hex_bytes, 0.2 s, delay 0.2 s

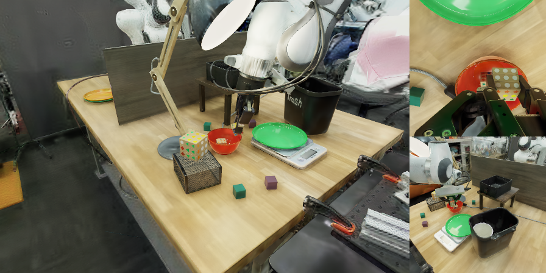R 97 344 666, -20 98 2, 2 2 -100, 30. Camera 434, -1 49 87, 100 2 0

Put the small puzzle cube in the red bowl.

7F77F78048097F97E9FF9
